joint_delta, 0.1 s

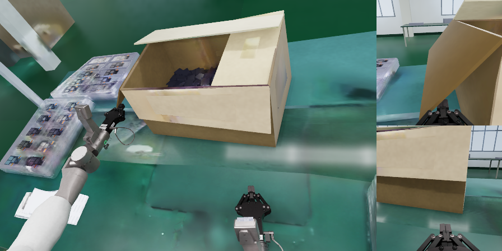R joints 0 32 -56 -94 14 -20 -47, 431 -96 96, 99 16 0, 16 -99 0, 0. L joints -32 33 20 -46 -37 -11 -16, 700 430 172, 99 -11 -5, -11 -99 0, 0. Camera 147 -209 759, 56 40 -73, 24 -92 -32

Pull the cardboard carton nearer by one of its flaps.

L508514474458492488538500
